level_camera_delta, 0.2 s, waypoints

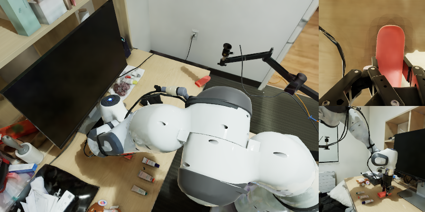R -179 893 371, -3 99 -12, 40 12 91, 39. Camera 921, 0 82 57, 100 0 0

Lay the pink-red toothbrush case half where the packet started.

R497508500502502502461
